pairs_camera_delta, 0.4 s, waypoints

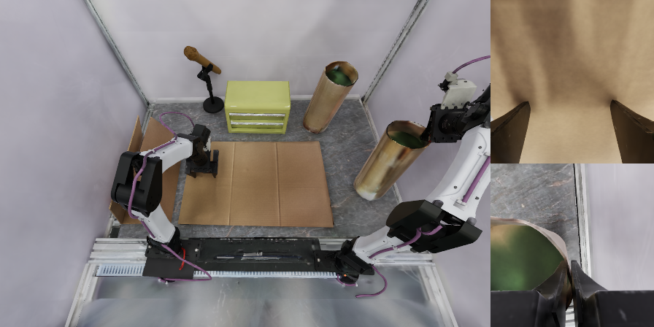R 540 -86 652, 15 -20 97, 99 1 -16, 5. L -173 46 936, 5 32 95, 100 0 -5, 79. Camera 853, -3 -49 -87

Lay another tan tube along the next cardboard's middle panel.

R: position x=+1 y=+2 z=+8 rotation rx=-1.6 ry=-0.6 rz=+0.3 grip=-5 | L: position x=-3 y=+4 z=+9 rotation rx=-0.6 ry=-0.6 rz=+0.7 grip=-1
